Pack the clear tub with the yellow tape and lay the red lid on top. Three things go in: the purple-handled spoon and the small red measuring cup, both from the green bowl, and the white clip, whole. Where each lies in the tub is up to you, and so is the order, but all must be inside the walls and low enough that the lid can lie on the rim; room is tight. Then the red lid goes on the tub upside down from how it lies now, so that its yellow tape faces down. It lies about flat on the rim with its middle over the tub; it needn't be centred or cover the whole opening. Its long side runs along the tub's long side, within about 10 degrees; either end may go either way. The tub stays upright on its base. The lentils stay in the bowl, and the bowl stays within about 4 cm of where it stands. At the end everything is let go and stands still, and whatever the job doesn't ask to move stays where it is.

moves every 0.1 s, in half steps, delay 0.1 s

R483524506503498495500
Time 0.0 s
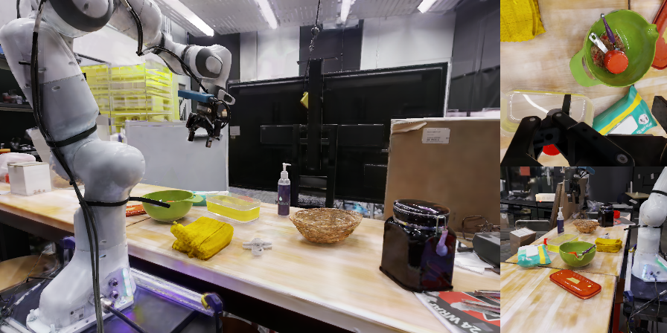C508 R451518491474597498420479556088e405441390

R466546512504498491500
R458554514506496490500
R448562513505496488491
R443564510509498487491
R439568511511498485493
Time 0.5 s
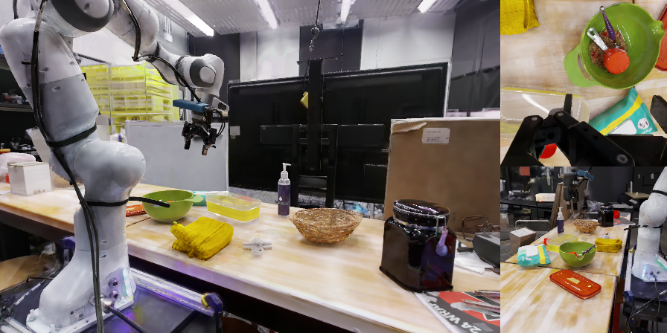C508 R444529495480598500416483552078e404441390

R451550504507500488500
R451550502507500488500
R452554506509500487500
R447564509511500487500
R456548505508502490500
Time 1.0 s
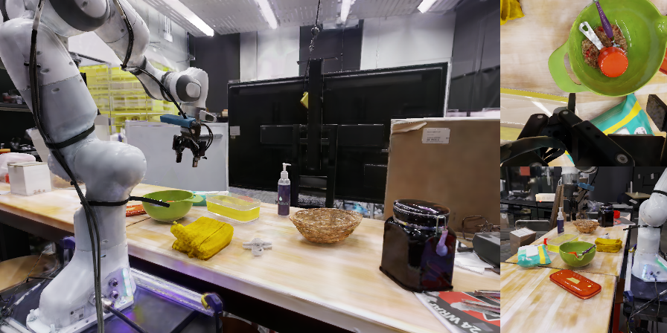C508 R436540498486599503414486549079e402442388

R457554502508502490500
R461556501508502490500
R462560503508500492500
R463554501506500492500
R469548501505502495500
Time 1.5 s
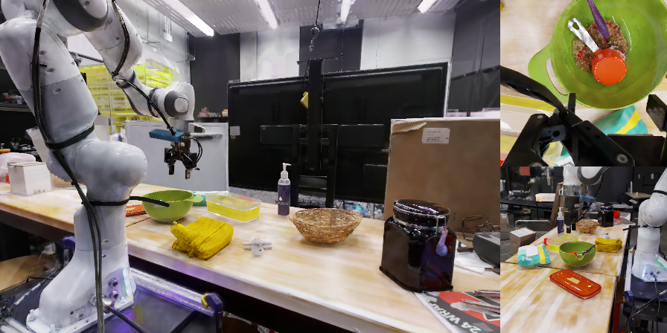C508 R429552499493600506412490547079e401442389

R476540502505502497500
R482536502
R484530504
R486526503
R487522505
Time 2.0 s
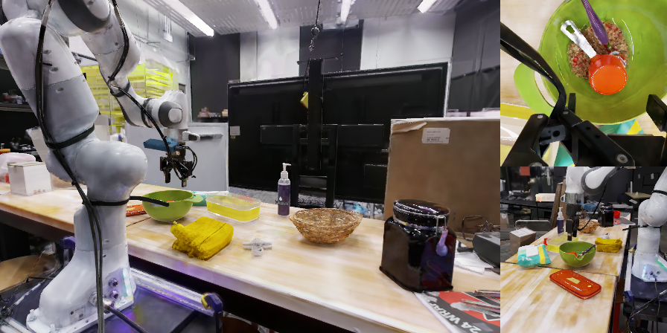C508 R427558499494600508412491546079e401441390

R485520506502504500500
R484518504
R484518504
R486512503
R490508502
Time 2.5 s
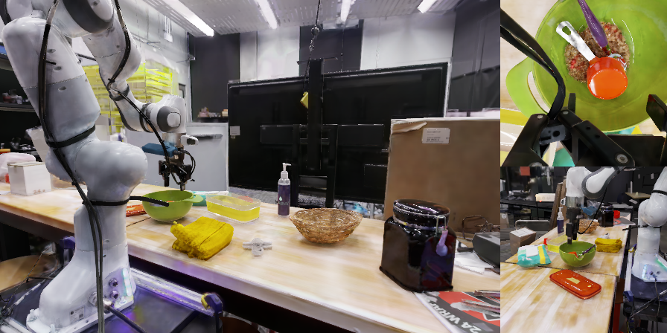C508 R425561499495600508412492546079e402441391

R493504504
R493502504
R493500504
R492500502
R492500502
R494500501
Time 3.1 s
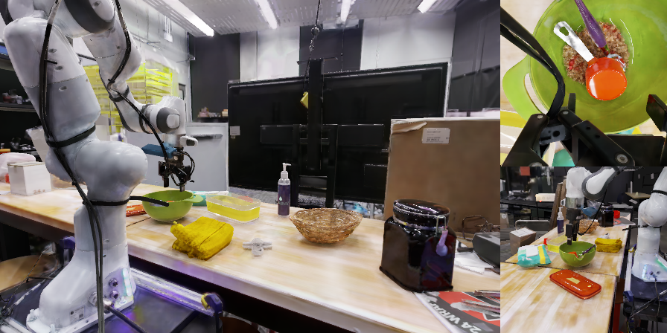C508 R425562499495600508412491547079e402441392

hold
hold
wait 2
R498526500505506495500
R497548503508512492500
R496552499506512492500
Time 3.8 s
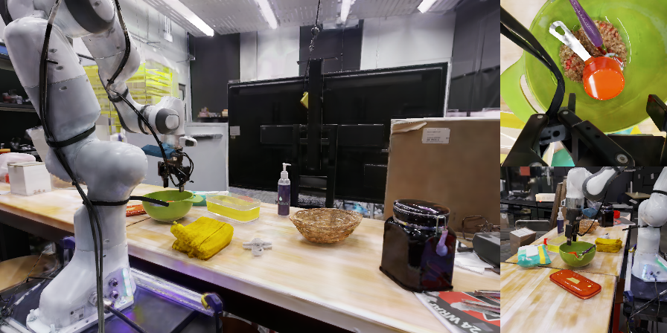C508 R424564500496599511414491550079e402441393

R498554499502508493500
R504548501501504496500
R507542504
R510538506
R510534506
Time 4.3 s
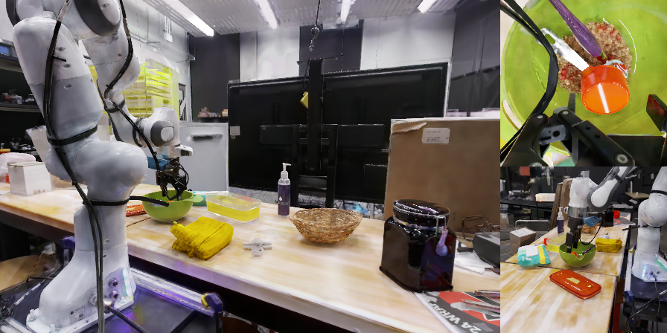C508 R423572500499599514415492553079e403440397

R509526504
R509522504
R509520504
R509520504
R509518502
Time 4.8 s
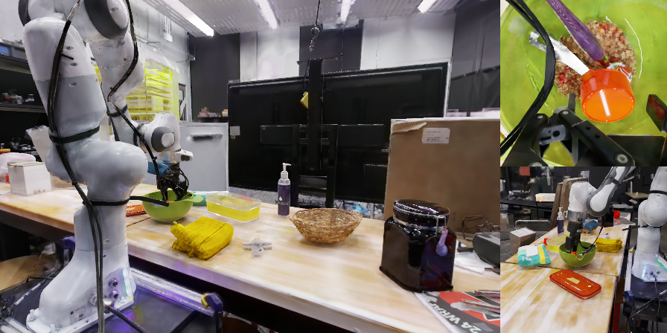C508 R422576501499599513416492553079e404440402

R511516501
R511512501
R511508501498500499460
R510506500497500497460
R509502502497500497460
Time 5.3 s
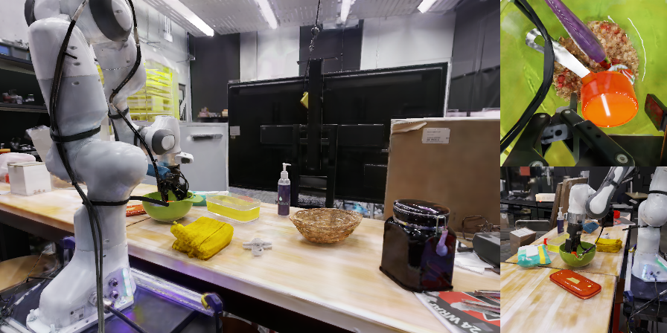C508 R423578501499599513416492553065e405440404

R509502502499500496460
R511502501500498498460
R511502501500498498460
R509502502500498498460
R506502501
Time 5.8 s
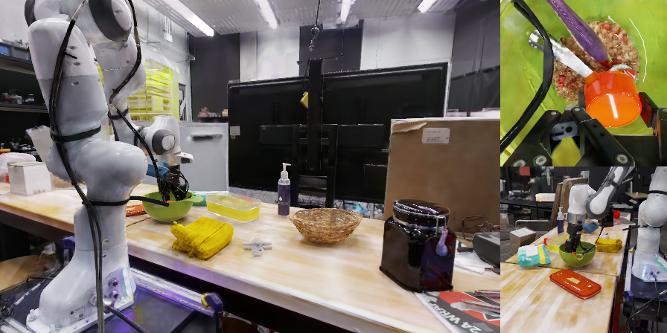C508 R423578501500599513416493553060e405440404

R504502501
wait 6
R500468500
R500434500
R502392500
R503356497
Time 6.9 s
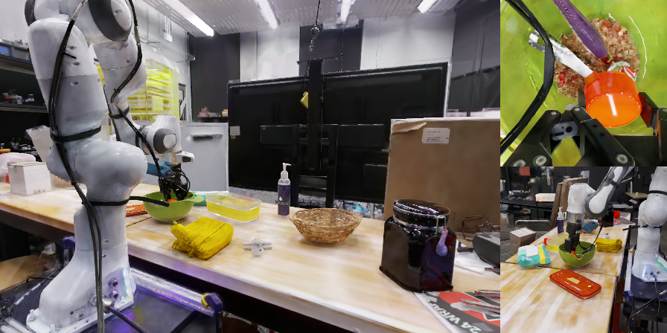C508 R424575502500599512416493553060e404440402

R536354495503490497490
R566366492507482496490
R588412491507478496490
R595454491507476496490
R587484493505476497490
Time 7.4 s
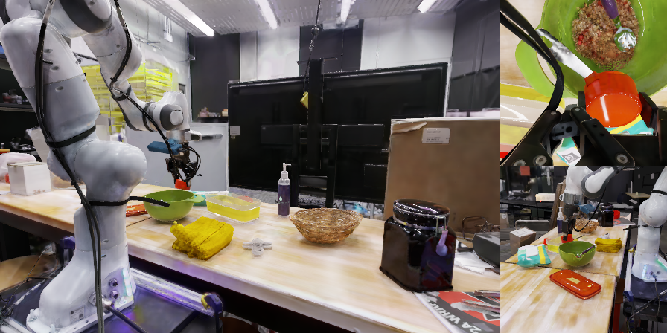C508 R437556504502599516412494546060e402441392

R582498500505474497490
R583502511507474496490
R584504514507474496490
R587504518507474496490
R585502518507474496490
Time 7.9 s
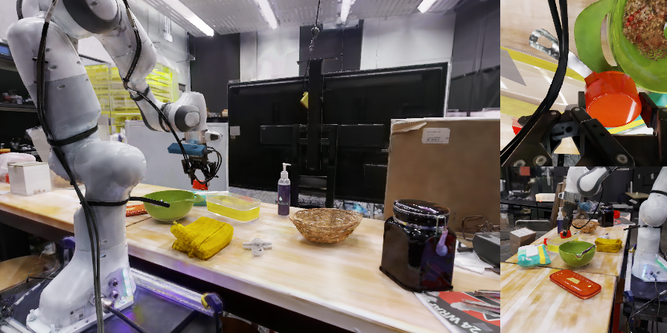C508 R454558503502598519406495533060e406440396

R577502518507476496490
R560498518508480498490
R546496518508484498490
R533494519508486500490
R525492519509488502490
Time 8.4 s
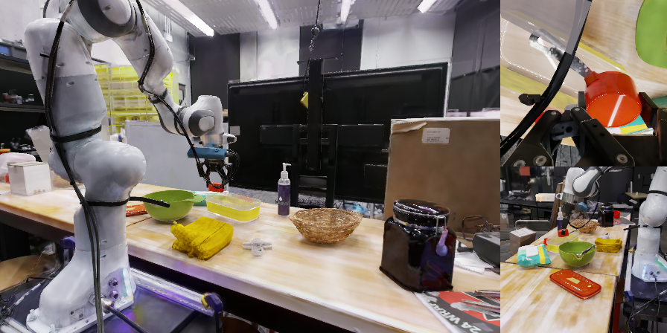C508 R467560504503598521403498522060e411440402

R518490516507490502490
R513490518507492502490
R508488517507492502490
R506488517509492502490
R508488517509492502490
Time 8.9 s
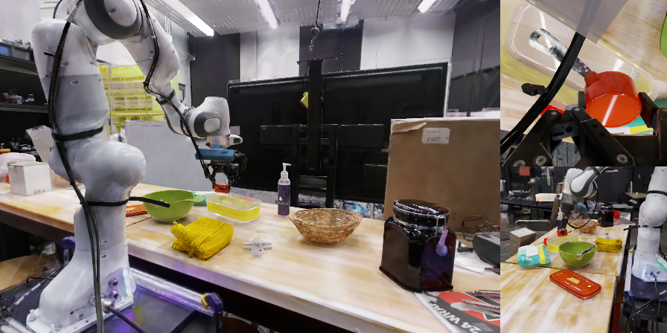C508 R472561505503598522402499518060e413440405

R506488515507494502490
R498488515507496502490
R492486516507496504490
R489486515507496504490
R487484515507498504490
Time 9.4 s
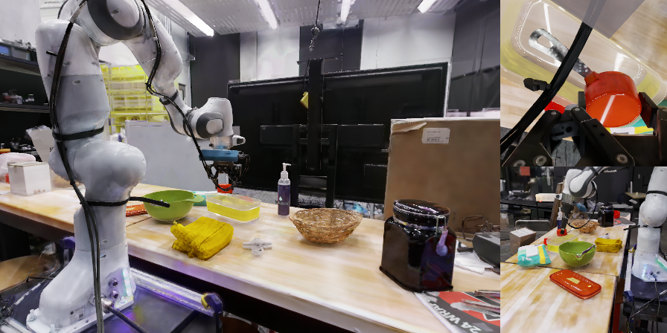C508 R474561505503597523401499517060e414440406

R487484514507498502490
R488486511505498503490
R491488506
R494492501
R497494497
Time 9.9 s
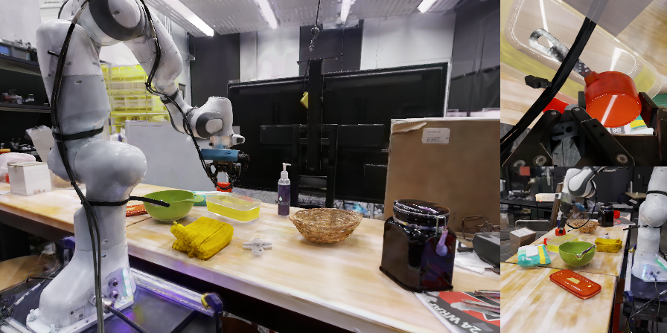C508 R473560507501597525401497516060e415440406

R497496495
R497496495
R495498495
R495500495
R494502493
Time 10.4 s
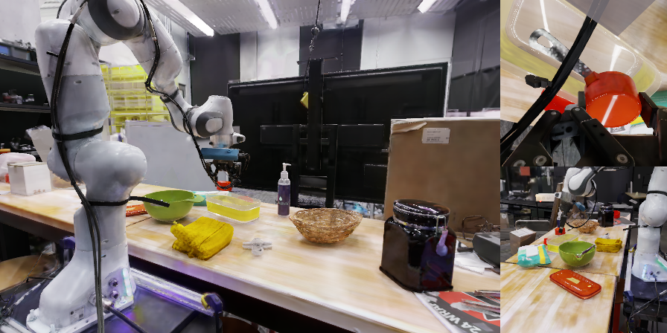C508 R473559507501597526401497516060e414440405

R494502493
R497502495
R497500497
hold
hold
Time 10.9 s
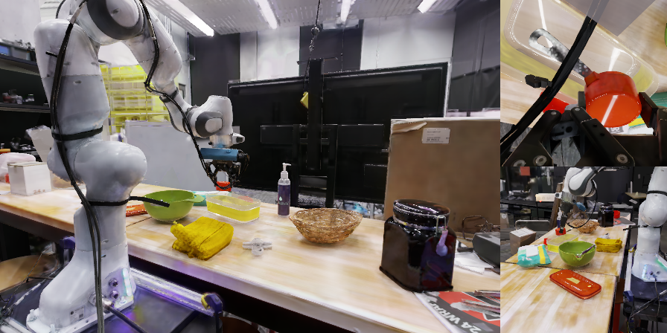C508 R472560506500597525401496516060e415440407

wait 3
R504530509498502500490
R504558517496504501490
R506582525494504501490
R510592533
R515590535
R518570533
R518558533
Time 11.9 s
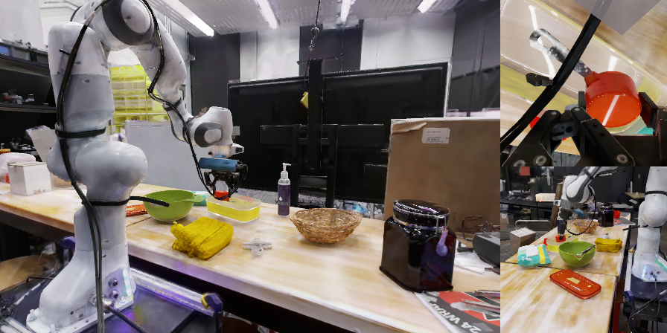C508 R471572508499597522402495517060e418441414

R518546531
R518540531
R517536529
R515534527
R514532525
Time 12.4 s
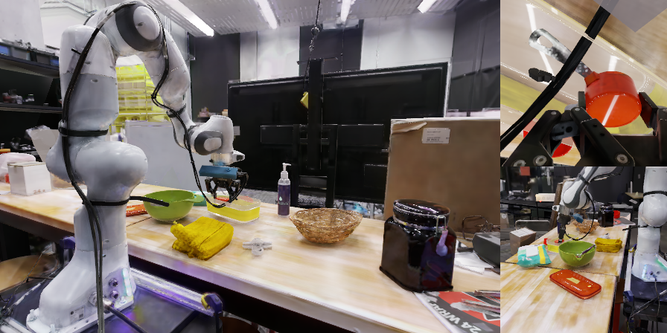C508 R472577509499598522402495517060e420443420

R514532525
R514530523
R514528523
R514524523501500498514
R513518521501500498511
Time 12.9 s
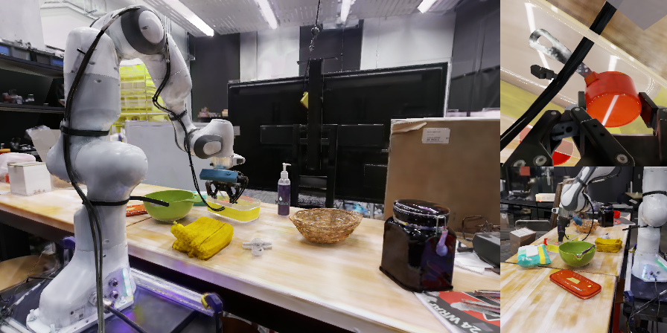C508 R472580510498598522402494517060e421443423

R513514521501500498511
R513514519501500496505
R513514518
R512514516
R510514514
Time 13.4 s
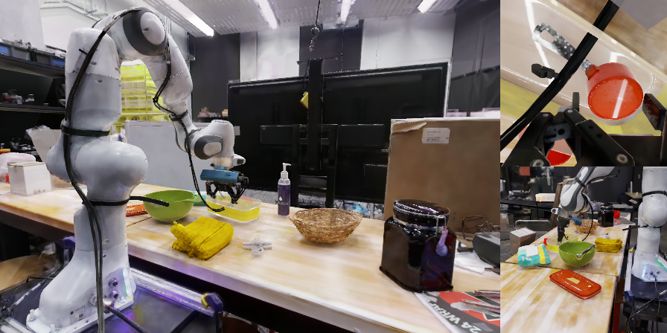C508 R472581511499597522402495517071e421444425

R509512510
R506506507
R503502503
hold
R498496499
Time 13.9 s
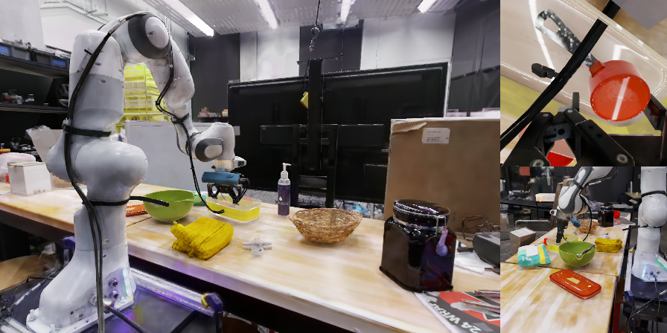C508 R474583513500597522402496517071e422445427

R497496497
R497496497
R497496497
R497496497
R497496497
R497496497
R497496497
R497496497
R497496497
R497498497
R497498495
R497500497
hold
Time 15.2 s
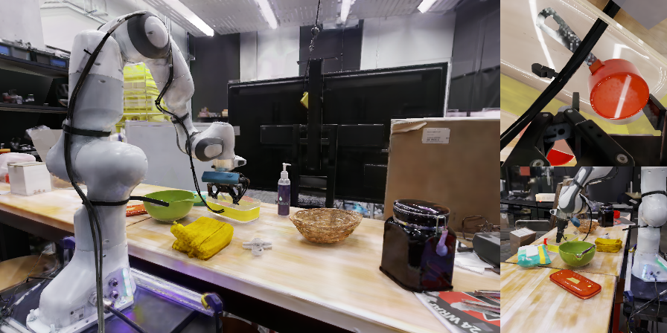C508 R474582513500597523402496517071e422445427

hold
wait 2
R500468492
R501436485
R500394473
R499366461
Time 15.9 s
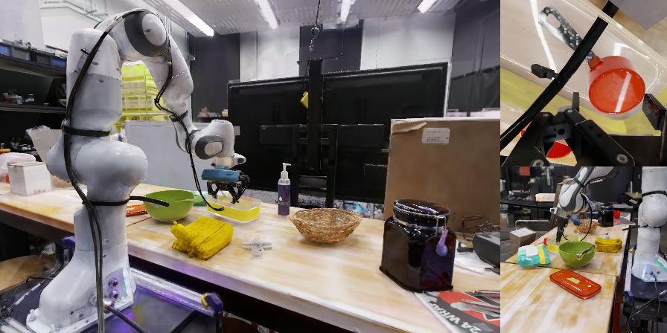C508 R473574513500597523401496516071e419443419

R472360451488500501493
R443368444478496501493
R418410450469492499487
R408446463464490496492
R413476472464490495494
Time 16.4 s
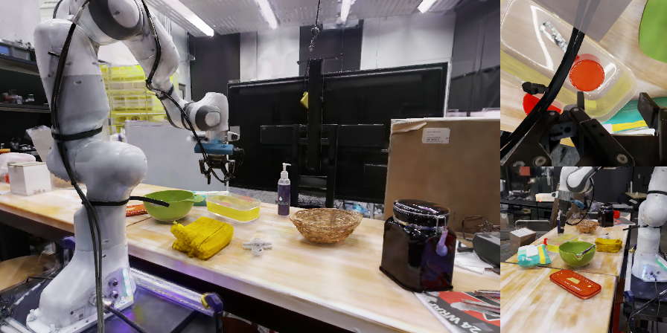C508 R462555506497599513401496510056e413440404

R419490479462490495491
R422492484461490493491
R427490487461490493494
R425486490461490493500
R426488491461490493500
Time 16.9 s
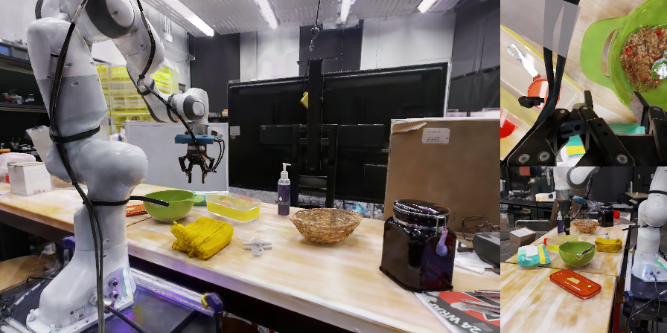C508 R441553500498599489400498498047e409440403

R429490495461490493500
R431498494461490491500
R435506493461490491500
R441510496463492491500
R459510500471496491500
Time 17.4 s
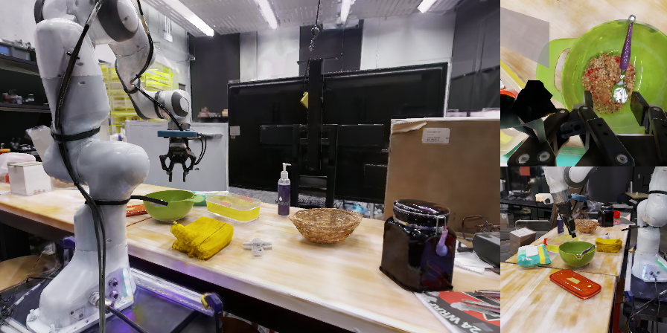C508 R426552496501595470401498490047e408440407

R476518502477498491500
R488522501482498492500
R496524499484500492500
R498522499485500491500
R498518500487502491500
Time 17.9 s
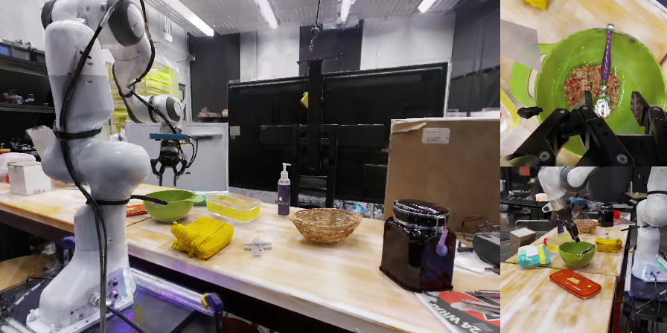C508 R420556494503592461401497486047e408440412

R499514502489502490500
R500514502489502490500
R500514502489502490500
R500514502490502492500
R505512503492502492500
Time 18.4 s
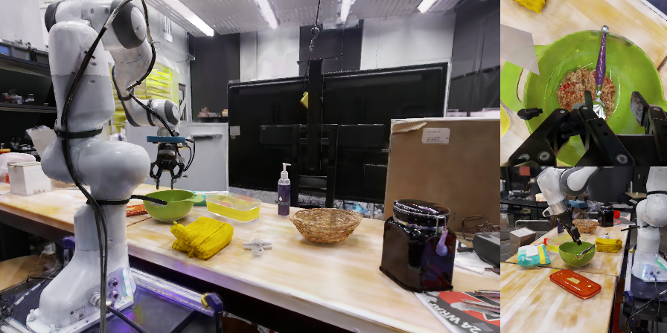C508 R418559492504591458401497485047e408441415

R508508506494502491500
R510504508494502491500
R510502508494502491500
R510502508496504491500
R510502508496504491500
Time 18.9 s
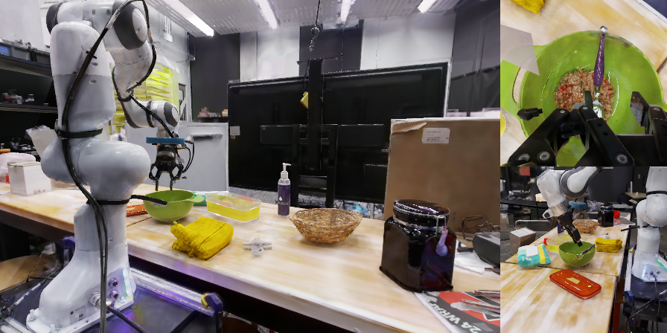C508 R418559492504590457401497484047e409441416

R509502510496502493500
R504500509
R502500508
R501500504
hold
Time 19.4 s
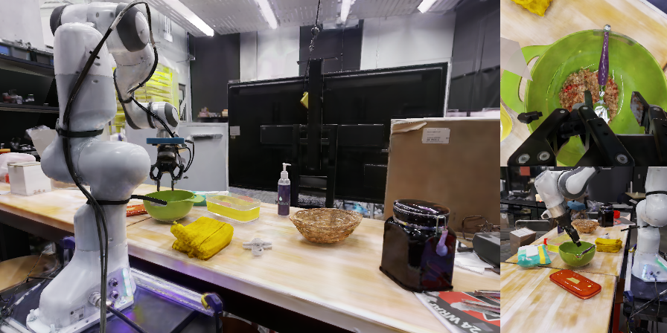C508 R419560493507589455401500485047e409441418

hold
hold
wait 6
R505518478511506501500
R509536461517510504500
R511538460519510503500
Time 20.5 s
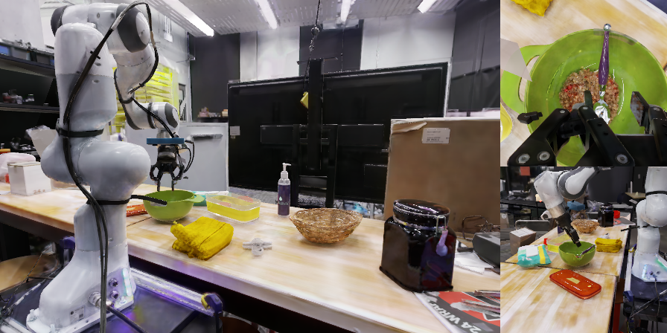C508 R419561492507590456401501486047e409441418

R506544459516510504500
R502544467513508503500
R496546474511506503500
R495544481509506504500
R496538484507504504500
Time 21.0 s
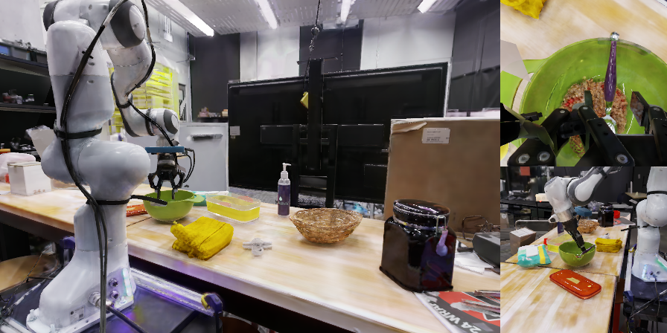C508 R420569486506591460401501488047e408441413

R498528490507504504500
R499524494507504504500
R499524496507504504500
R501524496507504504500
R501526496505504503500
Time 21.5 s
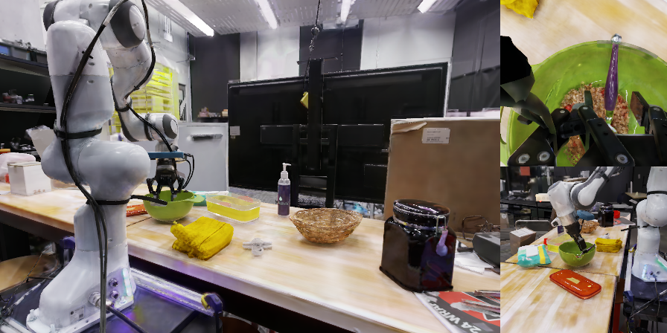C508 R420573484506592461401501488047e408441413

R499522496505504503500
R500520500505504503500
R500518502505504503500
R500516502505504503460
R501514504505504503460
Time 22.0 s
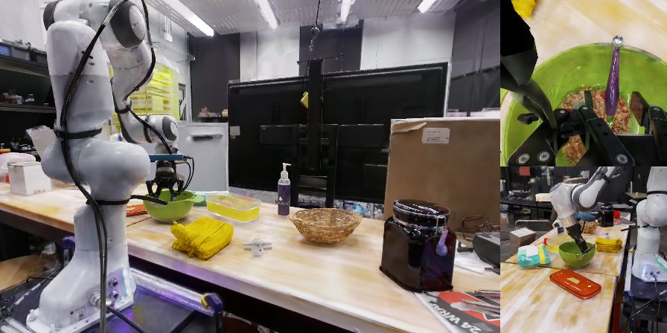C508 R420574483506592461401501488044e409441413

R501514504505504503460
R501514504505504503466
R501514504505504503476
R499512502505504503484
R499512502503504503484
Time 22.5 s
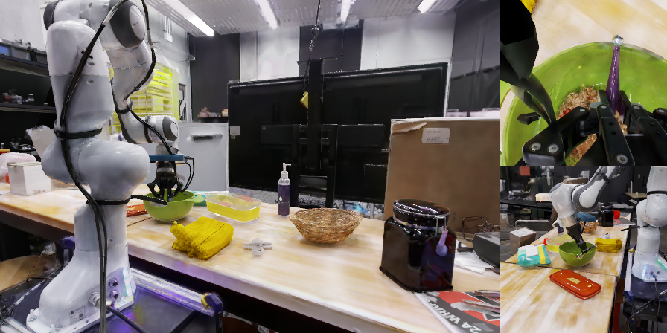C508 R421574483505592461401501489016e409441413

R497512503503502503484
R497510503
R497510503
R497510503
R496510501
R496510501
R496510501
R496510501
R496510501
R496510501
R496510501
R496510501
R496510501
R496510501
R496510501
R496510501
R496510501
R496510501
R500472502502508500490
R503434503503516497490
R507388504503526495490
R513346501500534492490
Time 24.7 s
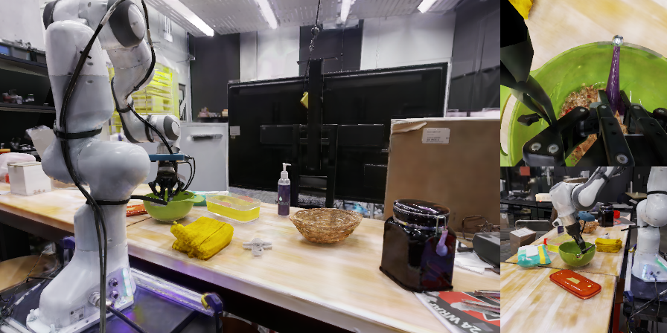C508 R421571484502593463400501497015e408440410

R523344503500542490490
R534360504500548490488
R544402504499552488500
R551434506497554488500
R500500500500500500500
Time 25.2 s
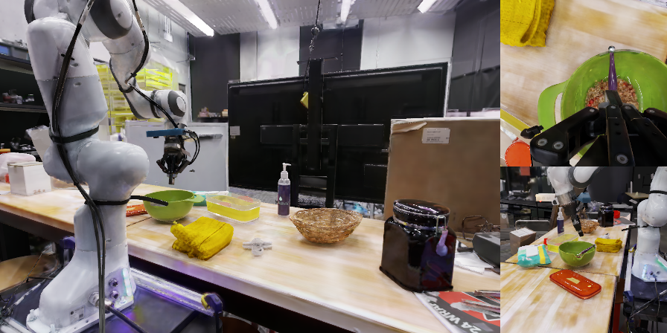C508 R429550487499594466404508526000e407440401

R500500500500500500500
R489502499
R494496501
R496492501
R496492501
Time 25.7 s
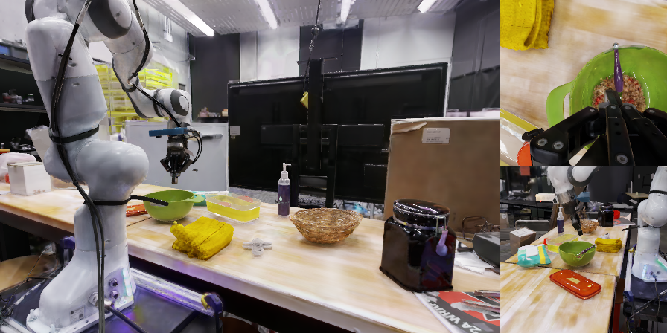C508 R429551487499594466404508526000e407440402

R486512503497492503529
R477532506496482507529
R465556509495474512540
R459572508493468514531
R464576503493472514521
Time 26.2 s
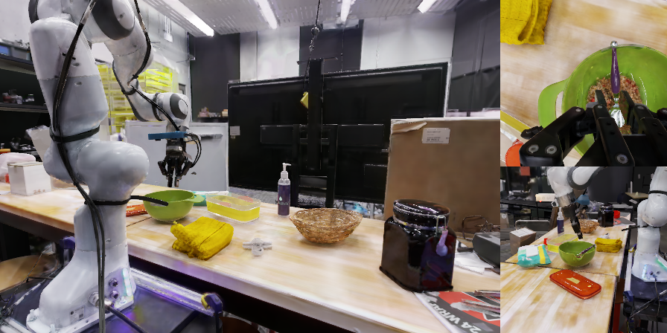C508 R426557487498594465402505518032e408440405

R472570496495478512512
R480556493496484509500
R487544489498488507500
R489534488497490505500
R489526490499492502500
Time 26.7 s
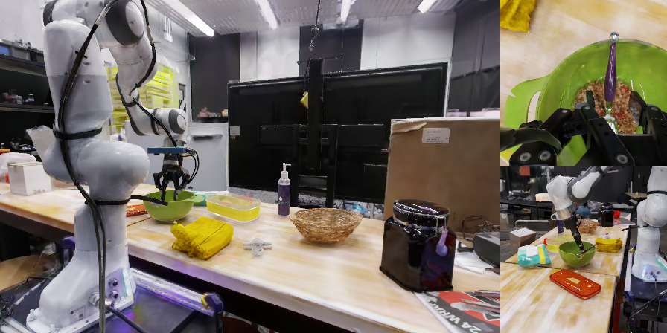C508 R423569486497593462401501510044e409440412

R492520492499494502500
R492518494499494502500
R492512494499494502500
R495512495
R494514493
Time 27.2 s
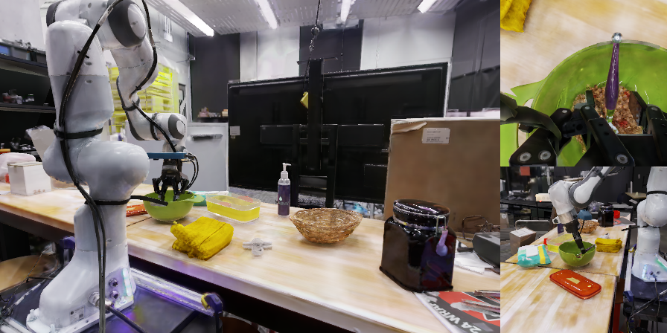C508 R423572484497593462400501510044e409441413

R495510495
R495508495
R495504497
R496502499500494502460
R496500501500494502460
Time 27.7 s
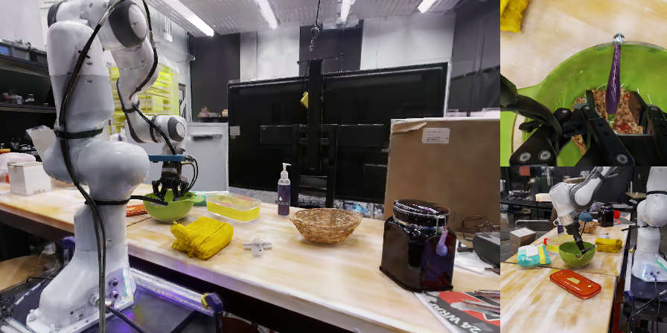C508 R423574484497593462400501510041e410441413

R496498499500494502460
R496498499499494502470
R496498499499494502480
R496498499498496500484
R496498499498498500484
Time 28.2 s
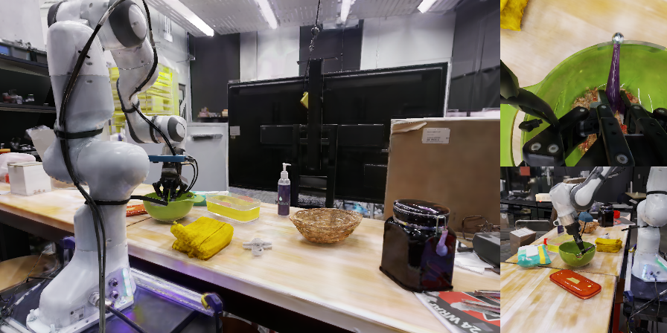C508 R423575484497593463400500508016e410441413

R496498499498498500484
hold
hold
hold
hold
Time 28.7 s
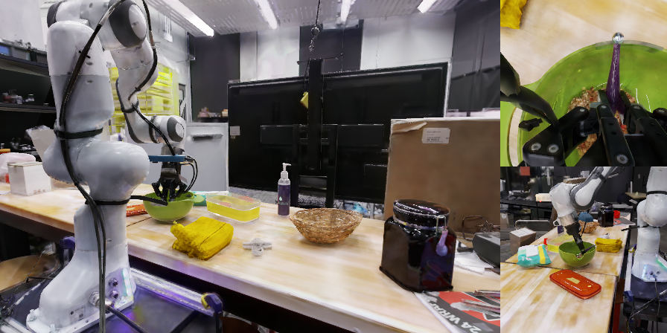C508 R422574484498593462400500507016e409441413

hold
hold
hold
hold
hold
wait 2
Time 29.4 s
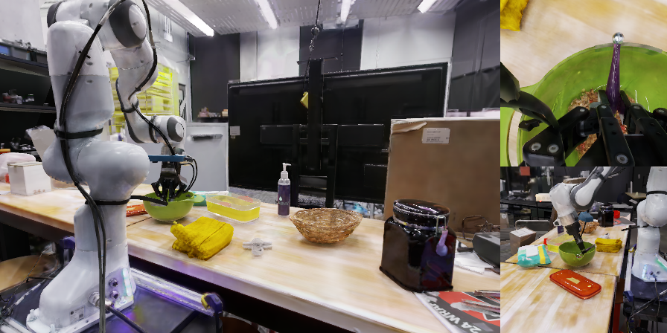C508 R422574483497592462400500507016e409440413

hold
R505462503501508498490
R507424504501516496490
R514380505502528493490
R518350506504534491490
R532358506505544488490
R543380506505550486490
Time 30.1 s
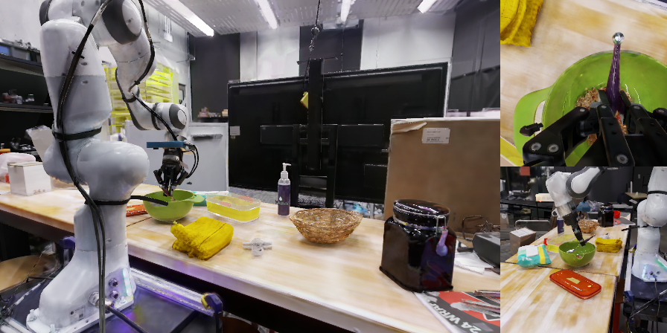C508 R425554485495592461403505524016e408440407

R554422509504554484490
R561456512502556485490
R563484515501556485490
R566498517499556486490
R569506520499556486490
